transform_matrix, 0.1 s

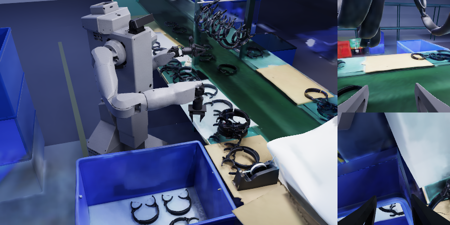R 574 -70 104, -1 0 -100, 86 52 -1, 43. L 296 495 287, 78 63 6, 63 -78 0, 57. Camera 1239 -1330 1128, -47 68 -56, 83 56 0
right matrix: -0.516 0.856 -0.010 0.574 0.856 0.516 0.002 -0.070 0.007 -0.007 -1.000 0.104; gripper: 0.043
left matrix: -0.049 0.627 0.777 0.296 -0.041 -0.779 0.626 0.495 0.998 -0.001 0.064 0.287; gripper: 0.057

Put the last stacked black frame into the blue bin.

right matrix: -0.591 0.807 0.005 0.566 0.807 0.591 0.013 0.002 0.007 0.012 -1.000 0.114
left matrix: -0.049 0.628 0.777 0.296 -0.041 -0.778 0.627 0.495 0.998 -0.001 0.064 0.287; gripper: 0.058
